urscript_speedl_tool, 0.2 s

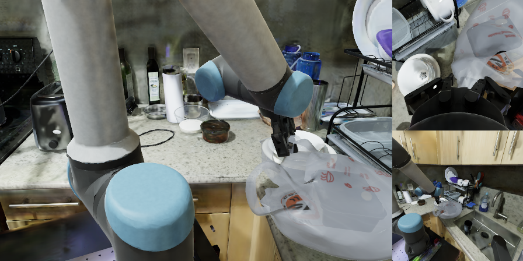R 233 359 630, 41 91 -9, -41 10 -91, 14. Camera 511, 0 44 90, 100 0 0

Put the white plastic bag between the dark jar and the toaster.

speedl(in_tool([0.004, 0.004, -0.053, 0.00, 0.00, 0.00]), a=5)
rq_move(254)
